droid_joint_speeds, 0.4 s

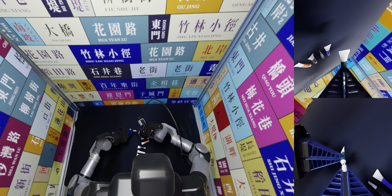R joints -50 -33 51 -93 -61 46 -69, 419 75 118, 30 69 -66, 61 -67 -42, 10. L joints -13 40 -18 -98 76 42 1, 429 112 99, 51 -63 -58, 81 13 57, 5. Camera 45 -12 1314, 49 -1 -87, -3 -100 -1

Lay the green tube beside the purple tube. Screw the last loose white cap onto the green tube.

[-0.02, 0.05, 0.01, 0.06, 0.01, 0.00, 0.00, 0.96, 0.00, 0.00, 0.00, 0.00, 0.00, 0.00, -0.01, 0.97]
